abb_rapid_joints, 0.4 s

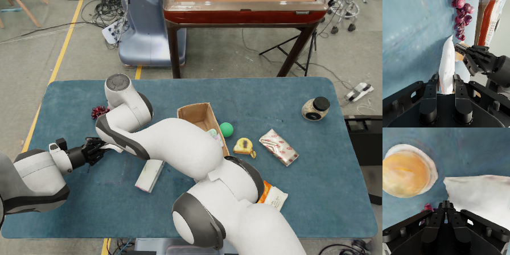R joints 28 70 21 -55 -14 133 101, 621 301 32, 6 25 -97, -97 24 0, 1. L joints 19 25 10 -137 -95 120 9, 500 340 63, 59 -63 -51, 52 -19 83, 23. Camera 230 -15 859, 41 2 -91, 2 -100 -1
T_ROB_R: MoveAbsJ [28.1,69.7,21.2,-54.6,-13.6,133.4,101.0], vmax, fine, tool0;
T_ROB_R: g_MoveTo 1.3;
T_ROB_L: MoveAbsJ [18.7,25.2,10.4,-136.9,-94.7,119.5,8.9], vmax, fine, tool0;
T_ROB_L: g_MoveTo 22.6;

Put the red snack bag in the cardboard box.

T_ROB_R: MoveAbsJ [26.3,64.6,21.7,-60.5,-13.4,133.8,101.1], vmax, fine, tool0;
T_ROB_R: g_MoveTo 0.0;
T_ROB_L: MoveAbsJ [18.8,25.0,10.4,-136.9,-94.6,119.5,8.8], vmax, fine, tool0;
T_ROB_L: g_MoveTo 0.1;
